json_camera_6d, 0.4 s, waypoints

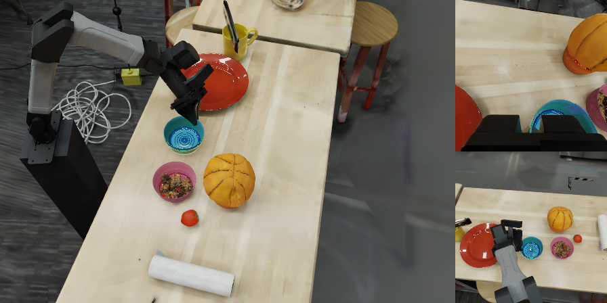R -101 -90 1218, 58 75 33, -39 61 -69, 3. Camera 1008, 0 -56 -83
{"arm": {"position": [-0.101, -0.090, 1.218], "rotation": [0.716, -0.265, -0.646, -0.394, 0.611, -0.686], "gripper": 0.003}}

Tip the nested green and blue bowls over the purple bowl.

{"arm": {"position": [-0.099, -0.086, 1.221], "rotation": [0.688, -0.299, -0.661, -0.410, 0.591, -0.695], "gripper": 0.000}}
